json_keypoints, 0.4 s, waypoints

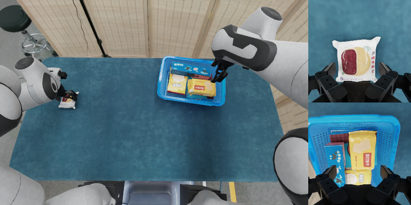R 579 -257 203, 0 19 -98, -99 12 3, 85. L 471 489 34, -1 -1 -100, 1 -100 1, 85. Camera 135 -1 866, 39 2 -92, 6 -100 1
{"right": {"points": [579.3, -279.9, 321.3, 630.9, -263.0, 202.1, 527.0, -250.8, 204.8]}, "left": {"points": [472.1, 489.9, 154.3, 471.4, 436.9, 34.6, 469.9, 541.6, 34.0]}}

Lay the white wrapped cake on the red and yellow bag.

{"right": {"points": [531.6, -326.1, 332.9, 585.0, -315.4, 213.9, 480.6, -305.6, 214.1]}, "left": {"points": [474.8, 491.0, 136.1, 475.2, 438.2, 16.2, 473.6, 543.1, 15.9]}}
